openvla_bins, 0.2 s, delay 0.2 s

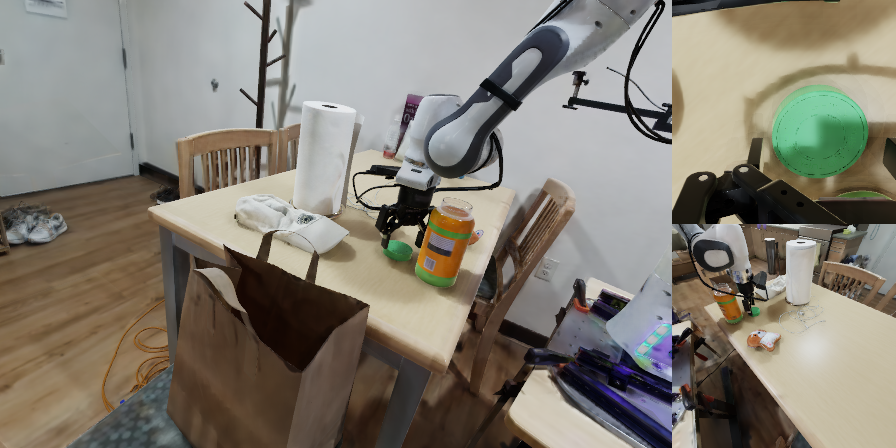R 156 55 822, -16 90 41, 94 1 35, 88. Camera 390, 16 -89 -42

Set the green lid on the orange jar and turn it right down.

128 128 128 128 128 128 255
